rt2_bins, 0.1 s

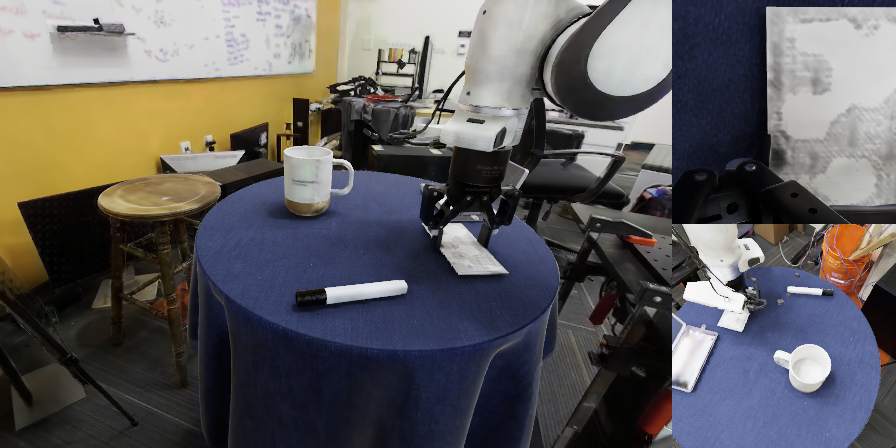R 422 4 7, -1 0 -100, -91 -42 1, 74. Camera 467 510 269, 28 -85 -45, -94 -33 5

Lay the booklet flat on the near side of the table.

0 128 128 128 128 128 128 157
